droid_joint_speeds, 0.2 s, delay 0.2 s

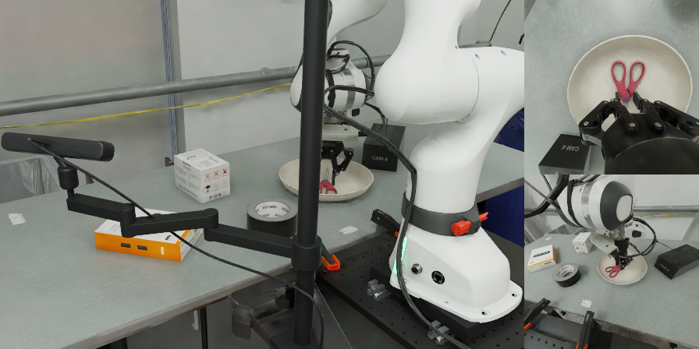R joints -19 28 0 -137 0 165 25, 466 -162 25, 0 -1 -100, 69 72 -1, 33. Camera -486 691 601, 76 -51 -41, -56 -83 0

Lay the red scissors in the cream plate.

[0.00, 0.00, 0.00, 0.00, 0.00, 0.00, 0.00, 0.33]
